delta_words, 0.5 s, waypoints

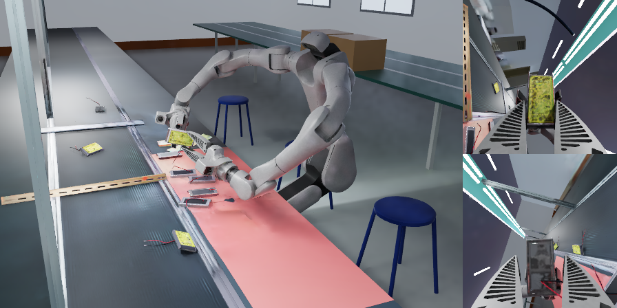R -207 560 1747, 8 -1 -100, -28 96 -3, 86. L -164 574 1715, -68 -29 67, 33 -94 -7, 54. Camera 815, 0 34 94, 100 0 0

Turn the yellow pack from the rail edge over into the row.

R right 1 near 12 tipaway 0 close 4 L right 0 tipaway 0 close 12
